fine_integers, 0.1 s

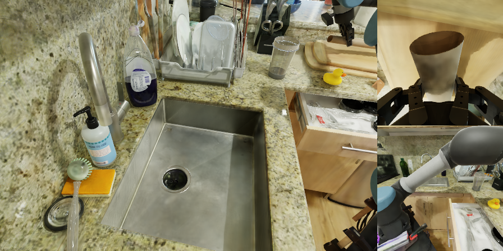R 714 -471 261, -27 -43 -86, 84 -54 0, 42. Camera 57 656 673, 67 -31 -68, -41 -91 2
71378,-47073,26124,24602,13481,-6761,4225

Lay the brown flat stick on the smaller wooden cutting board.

71756,-48172,25155,23896,13259,-7724,265
